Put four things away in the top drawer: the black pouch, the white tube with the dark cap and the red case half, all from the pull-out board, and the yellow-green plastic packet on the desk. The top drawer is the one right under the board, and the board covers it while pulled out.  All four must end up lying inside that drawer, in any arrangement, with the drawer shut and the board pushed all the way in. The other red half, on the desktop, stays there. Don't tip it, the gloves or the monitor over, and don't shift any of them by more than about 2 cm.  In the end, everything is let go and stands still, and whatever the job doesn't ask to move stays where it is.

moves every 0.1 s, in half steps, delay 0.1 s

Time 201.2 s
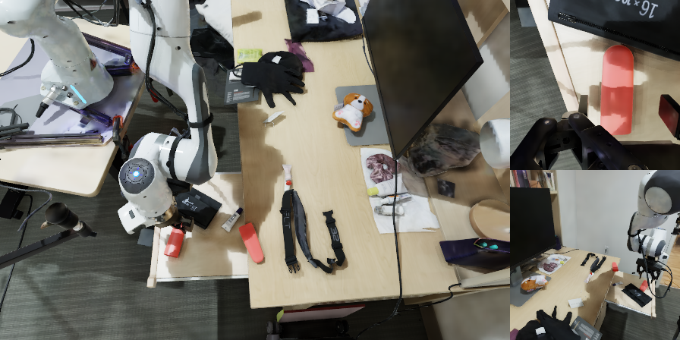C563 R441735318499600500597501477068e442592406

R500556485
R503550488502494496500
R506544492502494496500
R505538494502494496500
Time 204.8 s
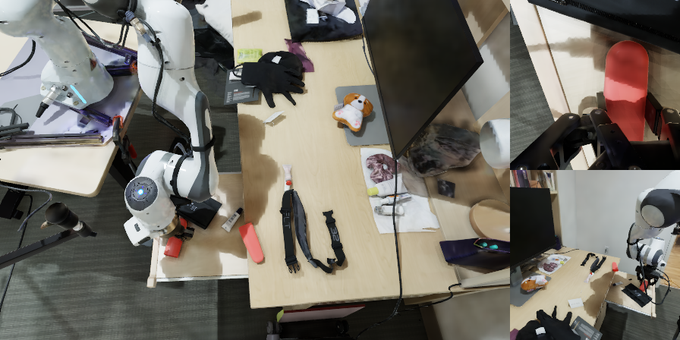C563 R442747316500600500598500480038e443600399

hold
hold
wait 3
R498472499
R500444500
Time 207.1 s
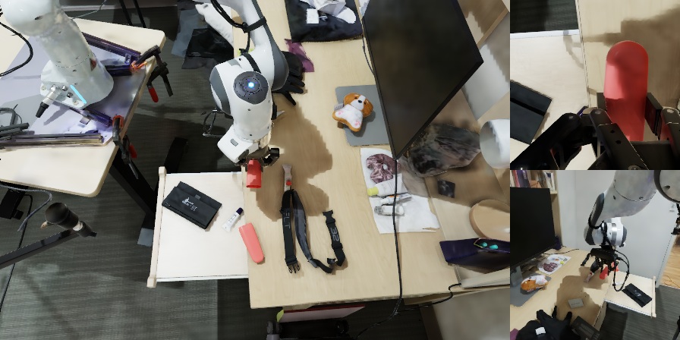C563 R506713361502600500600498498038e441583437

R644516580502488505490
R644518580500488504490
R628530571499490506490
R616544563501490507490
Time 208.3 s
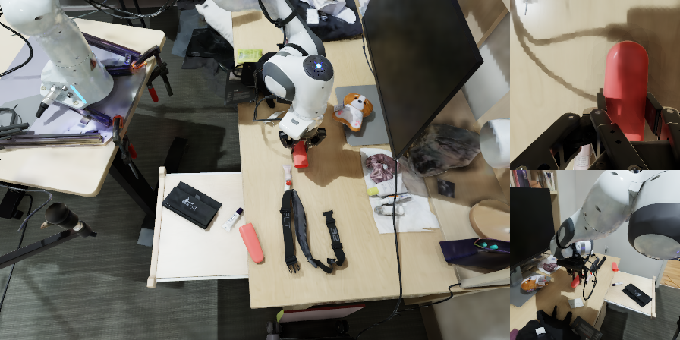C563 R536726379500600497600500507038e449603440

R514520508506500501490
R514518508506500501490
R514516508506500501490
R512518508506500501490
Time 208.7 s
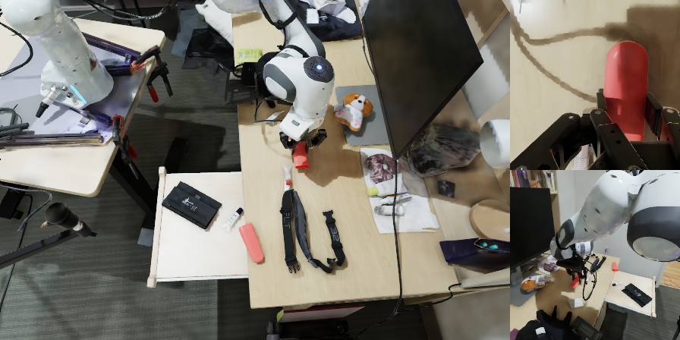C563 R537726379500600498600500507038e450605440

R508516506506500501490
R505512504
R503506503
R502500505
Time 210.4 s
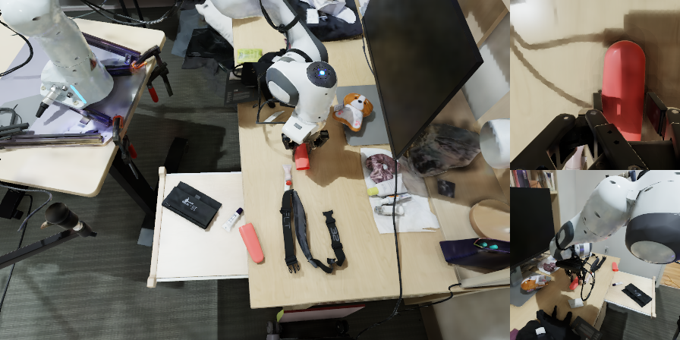C563 R538729380500600500600500507054e450605438

R437420474500484500534
R394412459500470500533
R351434446502460501533
R326456439503454499525
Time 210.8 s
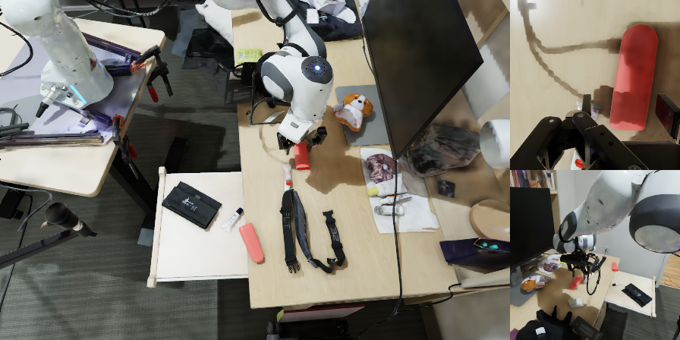C563 R530719373500600500598500518072e447597438

R315476439501452498515
R315484439502452496505
R318486440502452496500
R326484439502452495500
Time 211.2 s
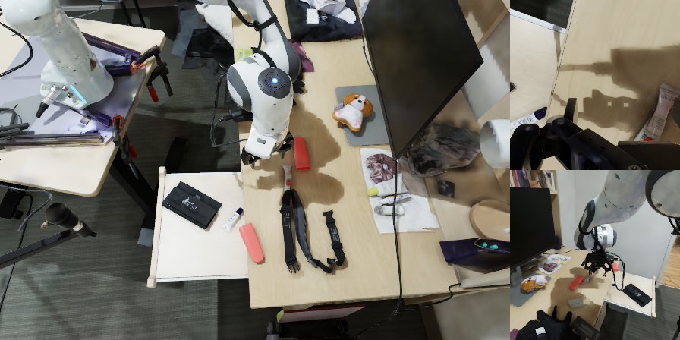C563 R503718362498600501591501542088e442584435

R330484439503450493500
R336484440504450491500
R341500439502450490500
R348514438502450490500
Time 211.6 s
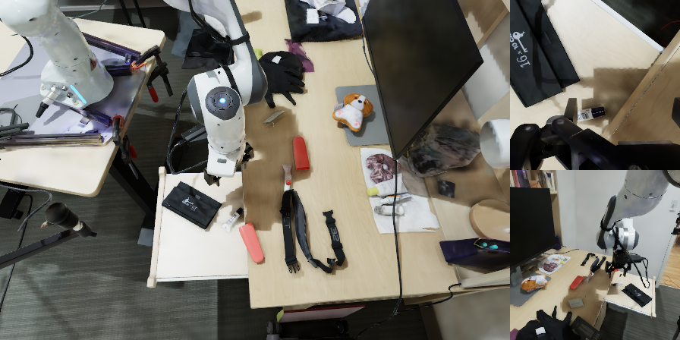C563 R477719351498600502577500564088e438577427

R358542441500450491500
R369564441499450493500
R396578449498456495500
R416584453495462496500
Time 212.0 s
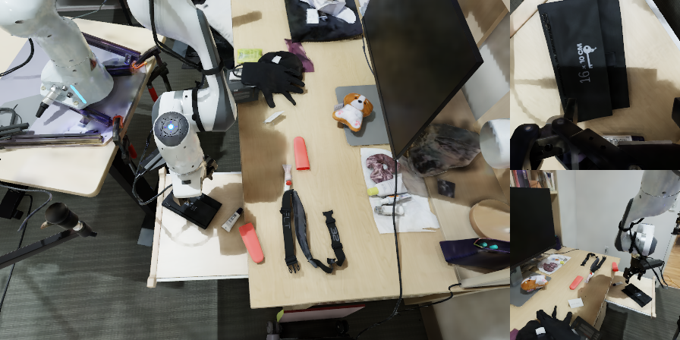C563 R456727344501600506559495581088e435575415

R448580464495476498500
R472576470494486499500
R493552473491494500500
R502532472491496500500
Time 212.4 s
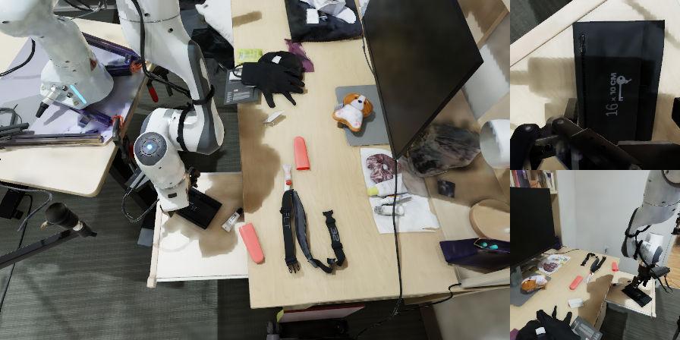C563 R449738343502600507550493586088e436580406

R503516473491498500500
R501506474491500500500
R499502473491500500500
R496502474493500501500
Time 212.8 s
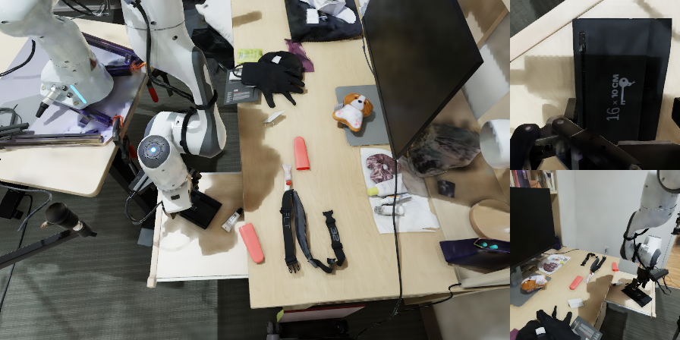C563 R449739342502600505550494587088e437582405

R498504479
R498504486
R497504492
R499502497
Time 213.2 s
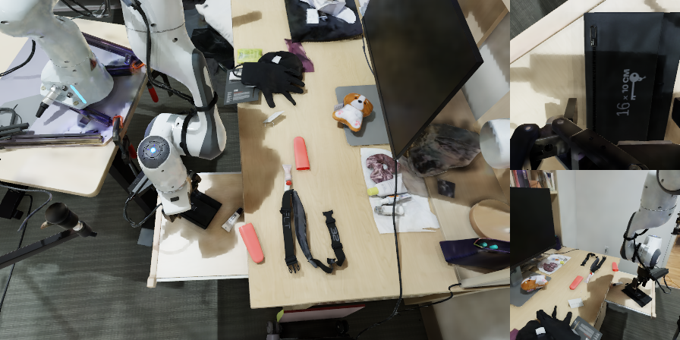C563 R449739339501600503550496587088e437583404

hold
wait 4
R499512502
R499526502
R499536502
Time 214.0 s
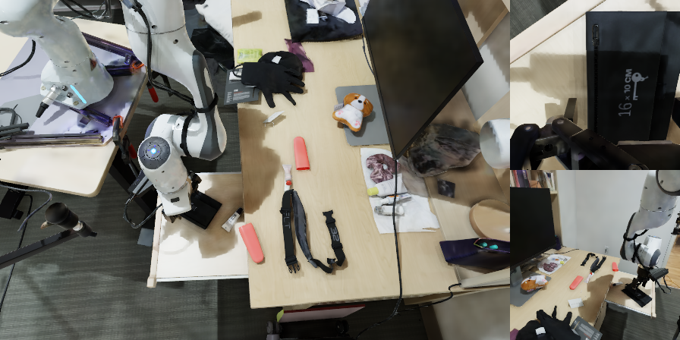C563 R449740340501600503549496587088e438584404

R499542497
R500542496
R501538494
R501530494
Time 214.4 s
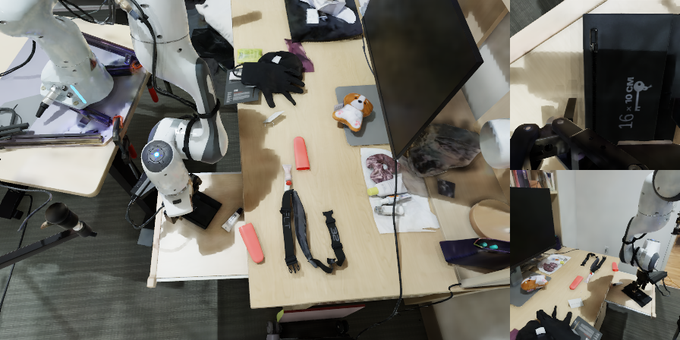C563 R449746340501600504549496587088e439587402

R502526495
R502518495
R502514496
R502508496
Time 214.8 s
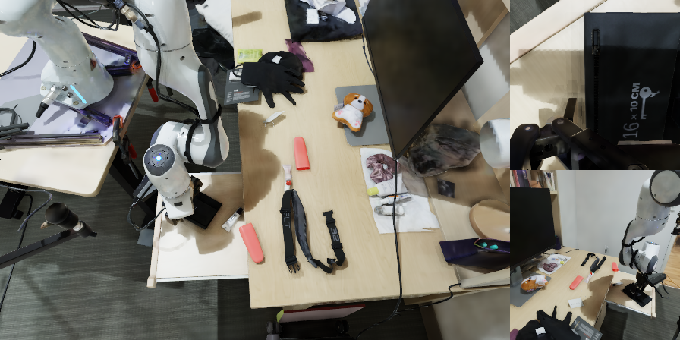C563 R449749340500600504549497587088e440590401

R502506496
R502504496
R502504496
hold
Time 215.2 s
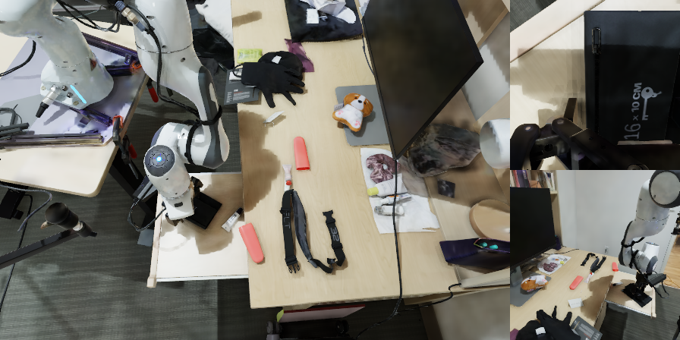C563 R449749340501600504549497587088e440590401

hold
hold
hold
hold
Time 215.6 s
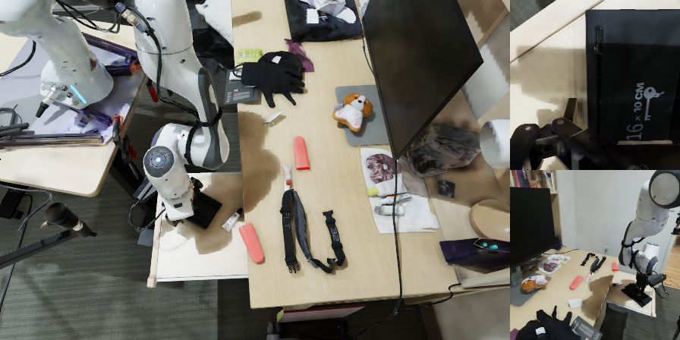C563 R449750339501600503550496587088e440591401

hold
R499498502500502500460
R499500502500502500460
R499498502500500500460
R497500501500500500460
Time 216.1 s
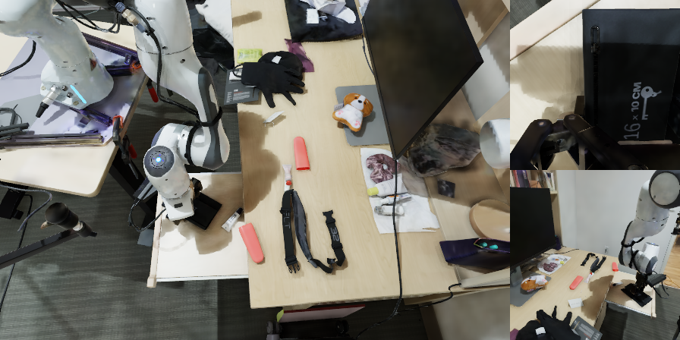C563 R450749339502600503550496587067e440591400

R493506506500500500460
R493506506500500500460
R493504506502500501460
R493504506
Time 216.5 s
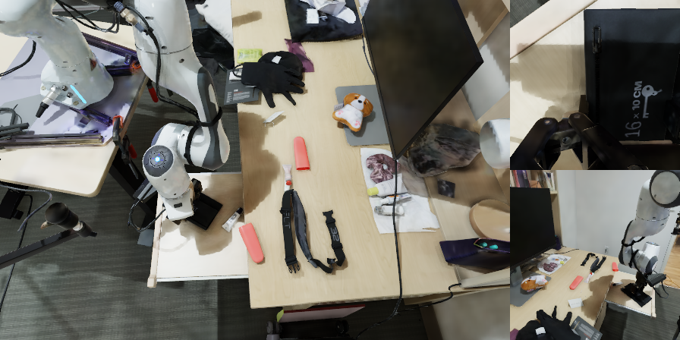C563 R450749339503600503550496586067e440590401

R495504506
R495504506
R495504506
R495504506
R495504506
R496504505
R496502505
R496502505
R496502505
R496502505
R496502505
R496502505
R496502505
R496502505
R496502505
R497502503
R497470503
R497440503
R496386505
R497336503
R512308512
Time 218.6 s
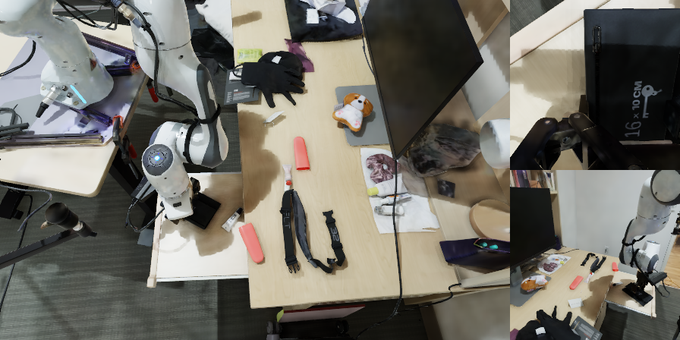C563 R447743337499600502548499588067e438585404

R531304529502504495490
R563342555503528493490
R587382574503552493490
R612426588504570495490
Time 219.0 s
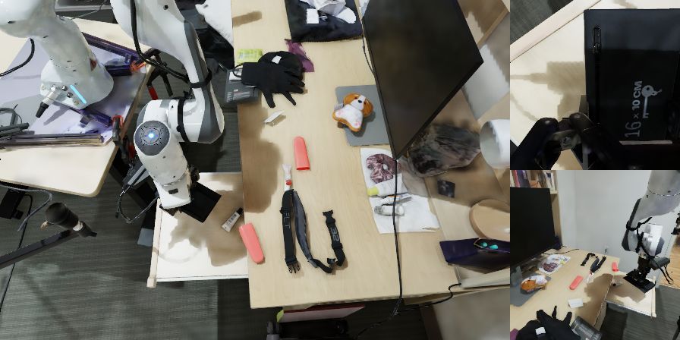C563 R454721340501600502556498583067e432572414

R628456590503576497490
R636470587503578499490
R645476578500580500490
R650478567500580500490
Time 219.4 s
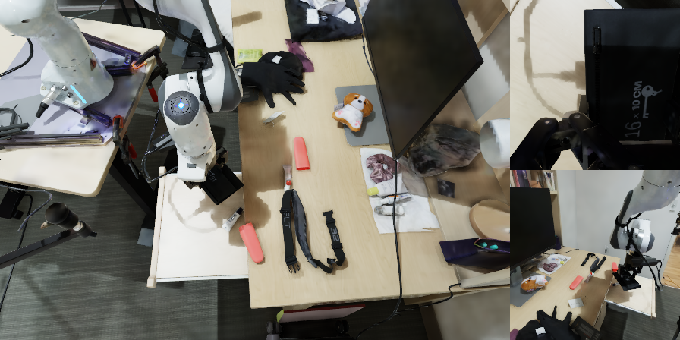C563 R473718355503600503583496556067e433570425

R651482559499580502490
R640498550499578502490
R628514542497574501490
R596536526497552501490
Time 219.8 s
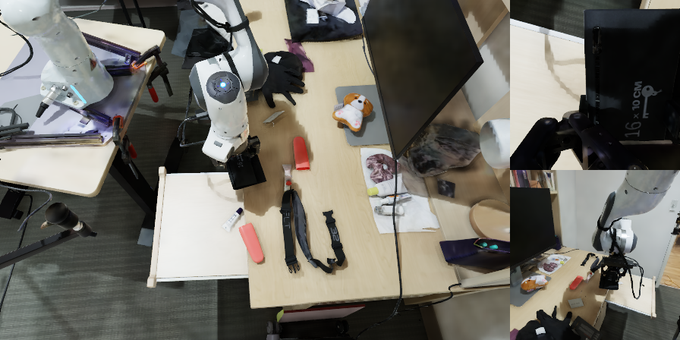C563 R492719366503600502598497521067e438577435

R570552514498532499490
R549550504501516498490
R537540497501510498490
R536524494502508496490
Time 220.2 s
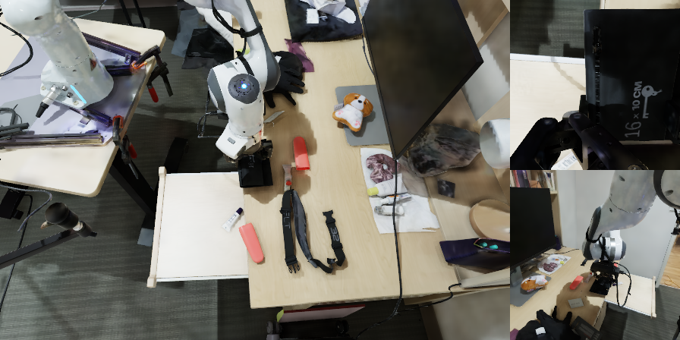C563 R496729368501600500599499510067e443585438

R536514494501508494490
R538500498501506492490
R533496500501506494490
R530496501501504494490
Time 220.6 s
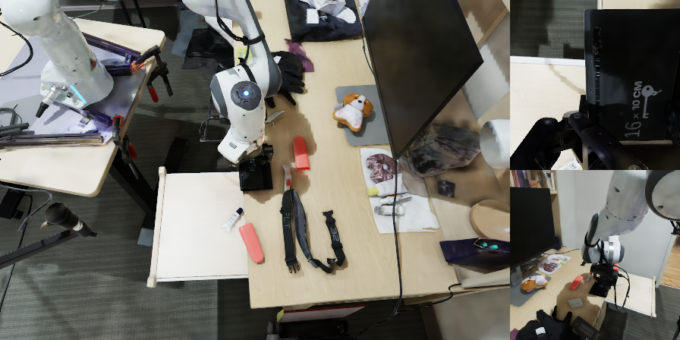C563 R497731367501600500600499509067e444588438

R529494500501504494490
R529494500500504496490
R529494500
R526494501
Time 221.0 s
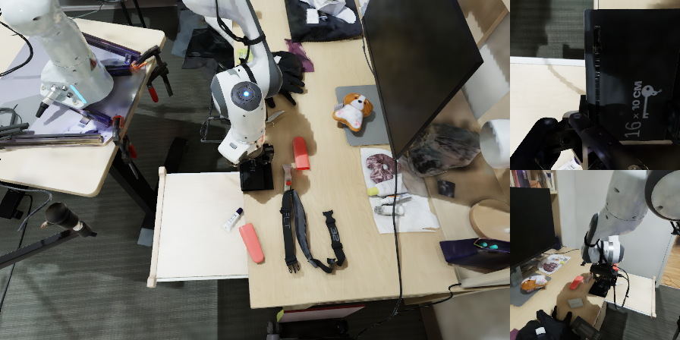C563 R498731367502600500600498508067e444589437

R517494501
R511494500
R504494500
R500494500
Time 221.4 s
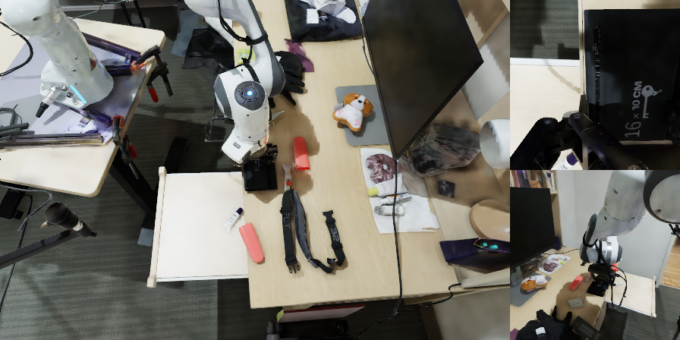C563 R501731367503600500600497507067e445589437

R500494500
R498494499
R498494499
R499494502
R499494502
R499494502
R499494502
R499494502
R499494502503498499520
R498494504503498499520
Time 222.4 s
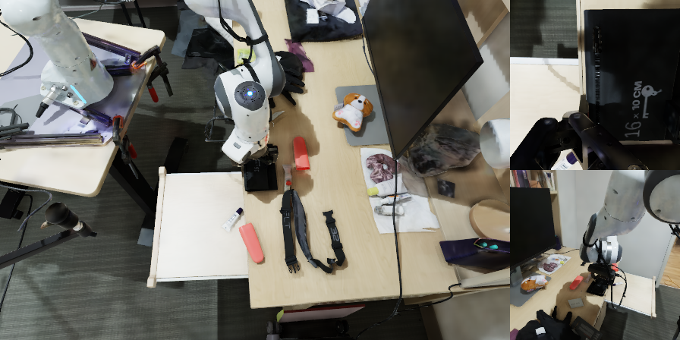C563 R501731367503600500600497507067e445589437

R496468500503498499520
R491444496502498501513
R482430487500494500492
R470428484500486500489
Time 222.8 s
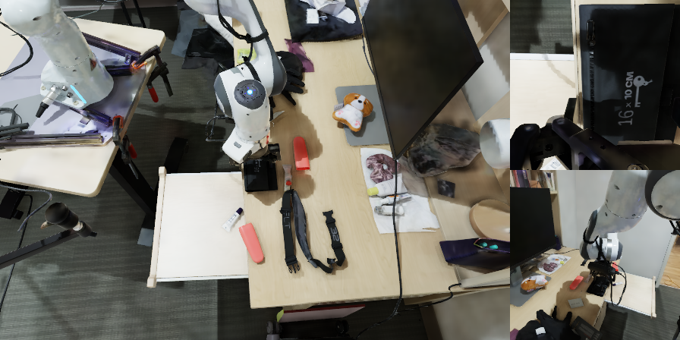C563 R502726365505600500600495506087e443586437

R460442482495466498489
R452456481491448496500
R449470473487436494500
R448480465486430492500
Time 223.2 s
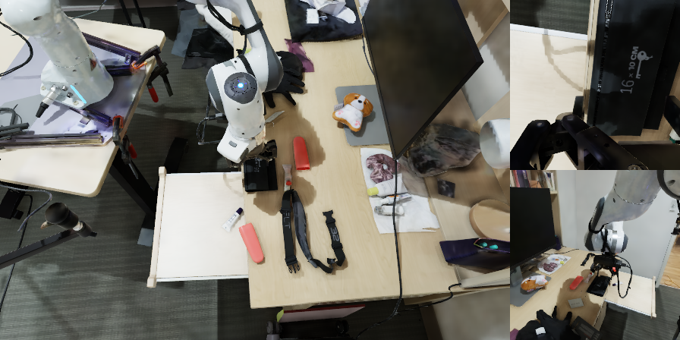C563 R498718360508600498596493525076e440580435

R450488460485428489500
R452494456486428487500
R455496454486430487500
R455496454486432487500
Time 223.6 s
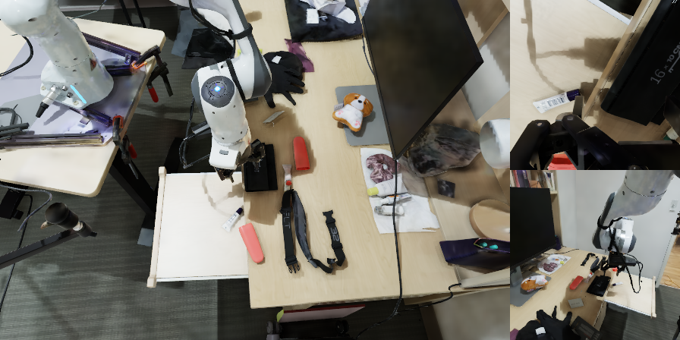C563 R492717353514599495581491558076e437575428

R459496455486432487500
R458496457486434487500
R458496457485434489500
R458498457483434488500
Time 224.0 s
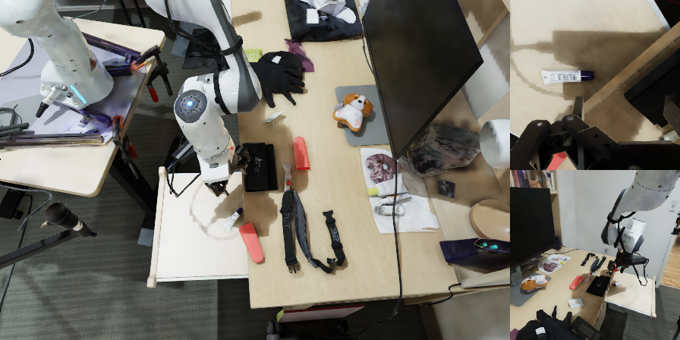C563 R486717345522597496557490582076e433572418

R460502458483432488500
R459506460483432488500
R464514462483432490500
R471522467485432489500
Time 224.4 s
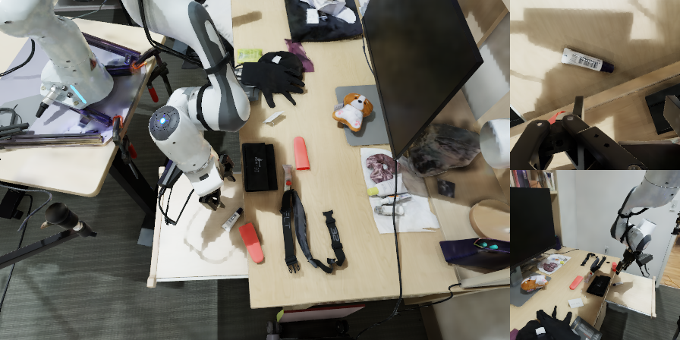C563 R480717337529596497526495596076e430571409

R484542471489444491500
R496558470493458492500
R512588477493476497500
R525616483496486500500
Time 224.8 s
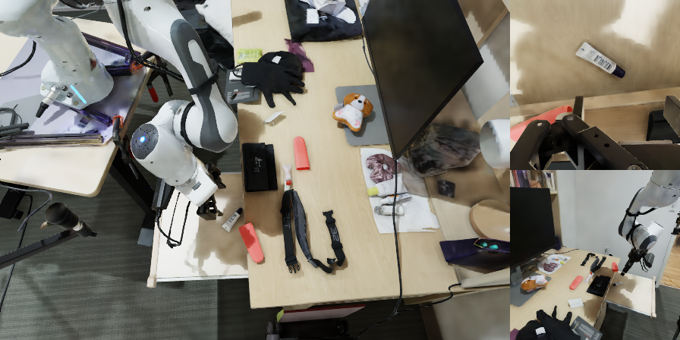C563 R478720333535594500503498600076e429574402

R529620493497492503500
R527616494498494505500
R517586492496496505500
R508558488
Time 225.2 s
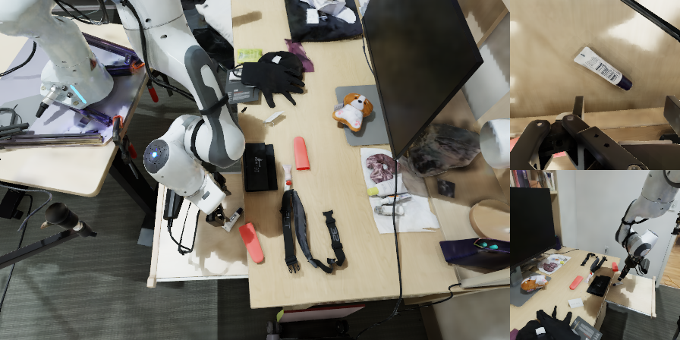C563 R483733334535594502501498600076e434582399

R501536487
R496524489
R493520490
R492520494
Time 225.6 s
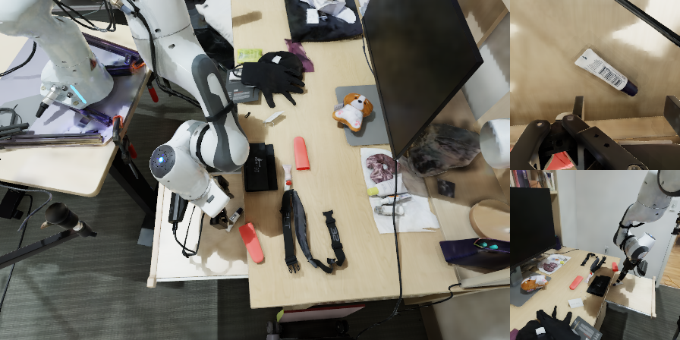C563 R484735333535594501500499600076e436585398

R493518497
R496512498
R500504500
hold
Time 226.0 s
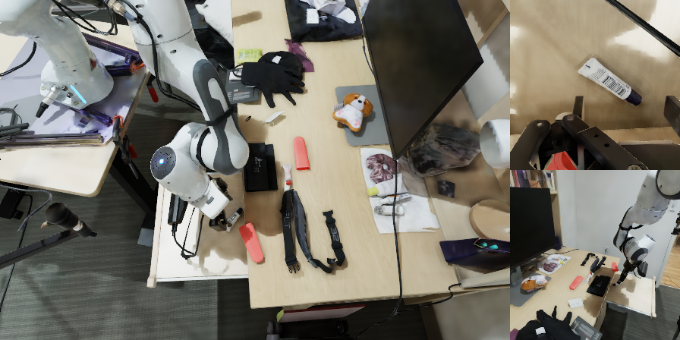C563 R483738332534594500500500600076e437587397

R502496501
R500496500
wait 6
R503510503503498499500
R507524503
R509534504503496499500
R514542504
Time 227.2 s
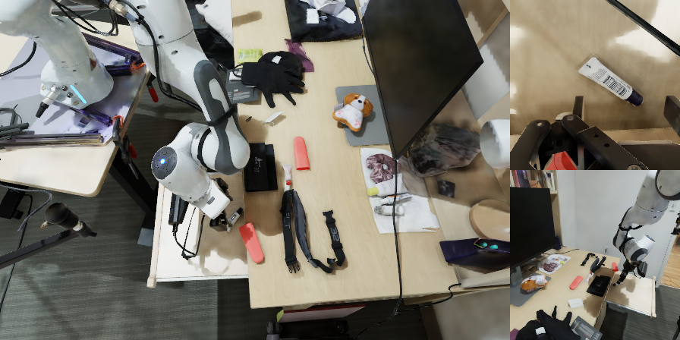C563 R483739332534594500500500600076e437588397

R514544502
R516542498
R514538498
R512532497
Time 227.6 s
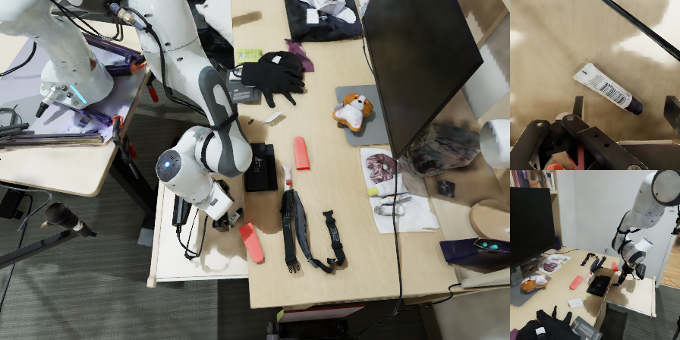C563 R484743333533594501499500600076e439592397

R511526496
R511522496
R510516498
R507514499
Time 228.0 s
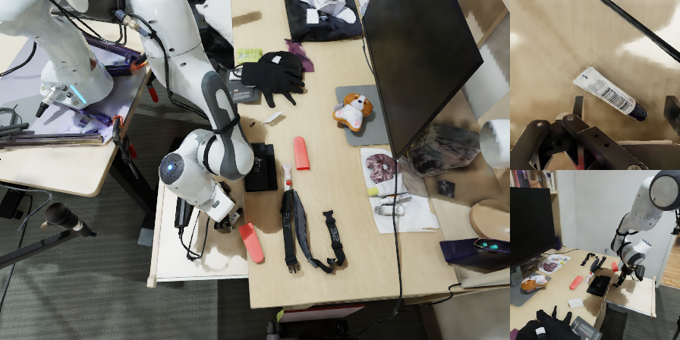C563 R485745333533594500499500600076e439594396

R507512499
R504510500
R504510500
R504510500
R504510500
R504508500
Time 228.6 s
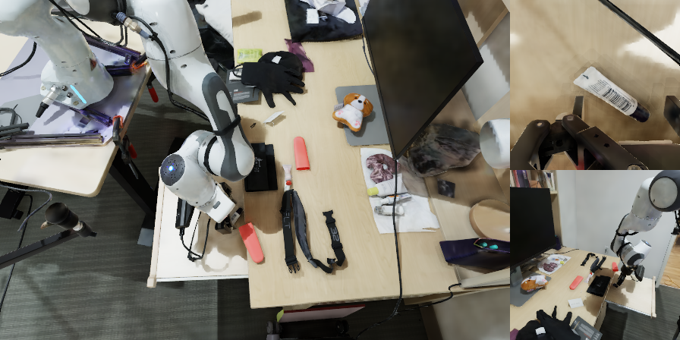C563 R485746332534594501498500600076e440595396

R502504501
hold
hold
hold
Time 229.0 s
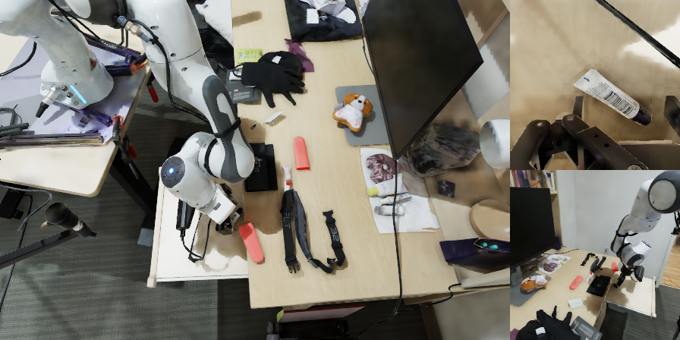C563 R486747332534594501498499600076e440596395

hold
hold
R499498502500500500460
R499498502500500500460
R499498502500500500460
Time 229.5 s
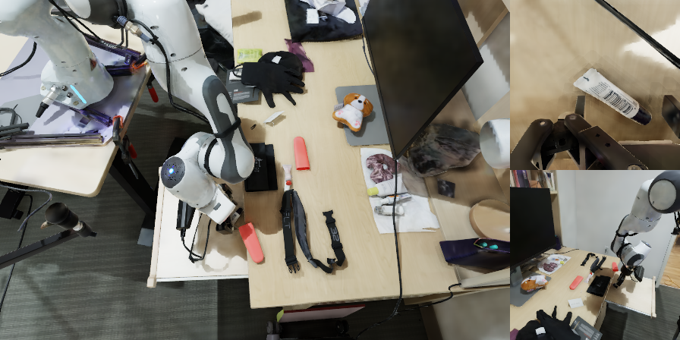C563 R486747332534594501498499600062e440596395

R499498502500500500460
R499498502499500502460
R499498502499500502460
R499498502499500502469
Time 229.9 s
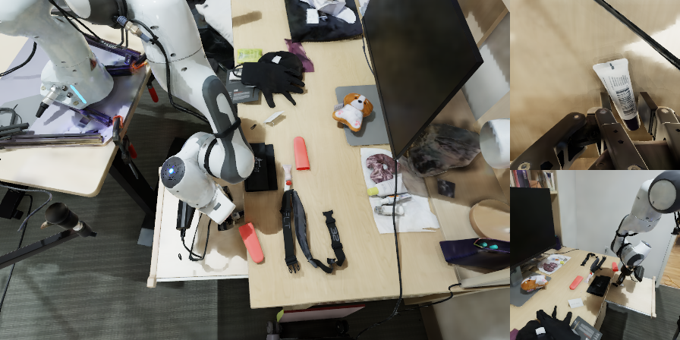C563 R486747332534594501498499600021e440596395

R499498502499500502479
R499498502499500502481
R499498502499500502481
R487480501499500502481
R474462499
R468436499
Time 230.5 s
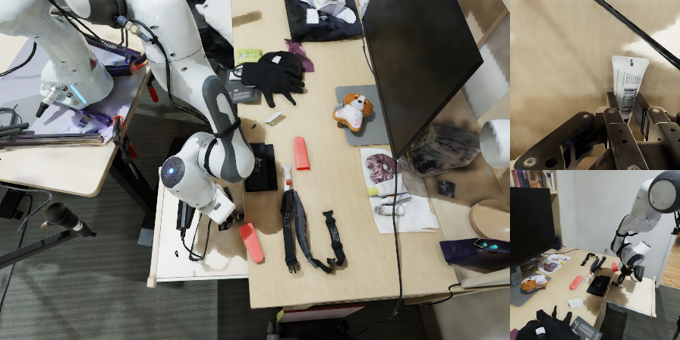C563 R486746332534594501498499600019e439594396

R466412502
R473376507
R479348513
R511338520504498500490
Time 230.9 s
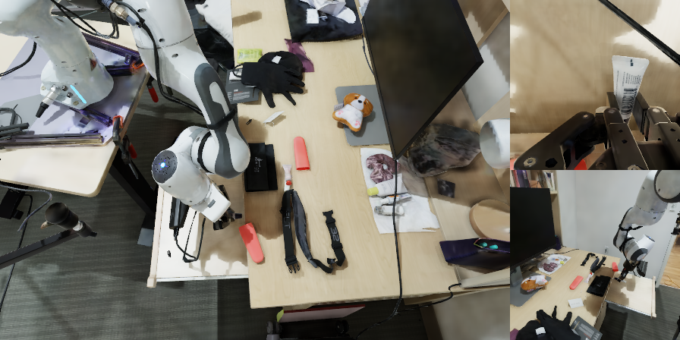C563 R483733329534594499497502600019e436585398

R538340528
R579388533506496501490
R609436536505496502490
R608498529505496504490
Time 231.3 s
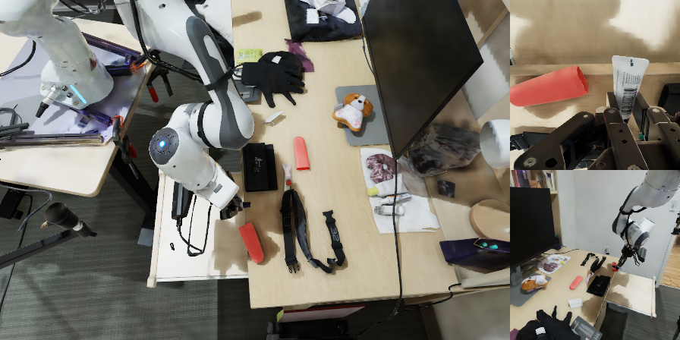C563 R494712332536593501494501600019e432575404

R601544515502496505490
R568574500
R542592488
R521584483
